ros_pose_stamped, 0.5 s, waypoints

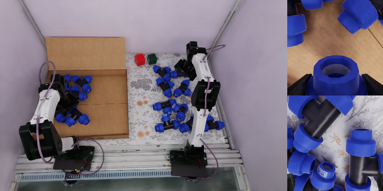R 489 -291 123, 18 0 -98, -60 -79 -11, 92. L 208 345 112, 10 -4 -99, 80 -59 10, 55. Camera -182 3 989, 50 -5 -87, 3 -100 7
right_pose: {position: {x: 0.4885, y: -0.2908, z: 0.1234}, orientation: {x: -0.942, y: 0.323, z: -0.086, w: 0.030}}
right_gripper: {position: 0.0924}
left_pose: {position: {x: 0.2076, y: 0.3448, z: 0.1118}, orientation: {x: 0.891, y: 0.451, z: 0.036, w: 0.039}}
left_gripper: {position: 0.0549}

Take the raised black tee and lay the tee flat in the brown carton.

right_pose: {position: {x: 0.4734, y: -0.3173, z: 0.1074}, orientation: {x: -0.945, y: 0.323, z: -0.047, w: -0.026}}
right_gripper: {position: 0.0930}
left_pose: {position: {x: 0.1753, y: 0.3537, z: 0.1118}, orientation: {x: 0.897, y: 0.442, z: -0.005, w: 0.001}}
left_gripper: {position: 0.0397}
